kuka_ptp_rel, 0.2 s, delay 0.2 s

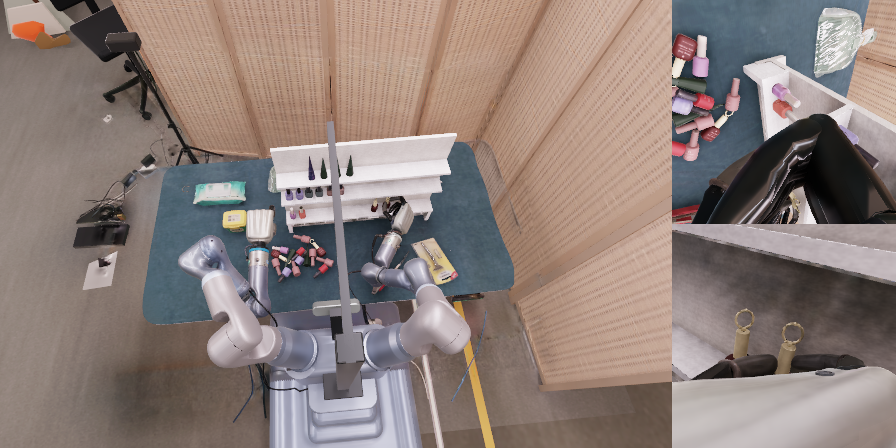R joints 55 -125 24 -39 -25 87 20, 542 -204 133, 83 55 0, 54 -81 23, 11, tips -9 96 109, -30 111 138, -36 77 107, -45 70 82, -59 66 70. L joints -64 -85 10 -125 36 125 48, 418 204 248, 55 -31 -77, 82 3 57, 19, tips -1 92 112, 17 113 143, 21 79 91, 37 76 80, 50 77 62. Camera -143 14 1289, 46 -1 -89, -4 -100 0

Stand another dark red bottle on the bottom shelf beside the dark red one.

R: PTP_REL {A1 0.08, A2 -0.23, A3 0.00, A4 0.68, A5 -0.05, A6 -0.23, A7 0.30}
R: GRIP(27.7)
L: GRIP(24.4)
